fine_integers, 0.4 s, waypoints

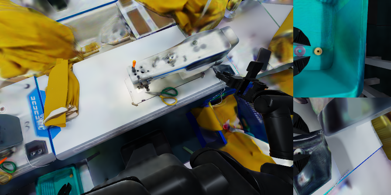R 293 -662 14, 71 -12 -70, -34 -92 -19, 39. L 24 567 -226, 50 1 -87, 1 -100 -1, 19. Camera 204 -117 699, 19 -8 -98, -40 -92 0
29266,-66239,1398,-27923,6095,-12097,3872,2431,56740,-22621,-30273,-60,-8133,1932

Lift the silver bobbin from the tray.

28996,-67628,1137,-28031,6166,-11899,3832,2460,56745,-22601,-30277,-55,-8135,0
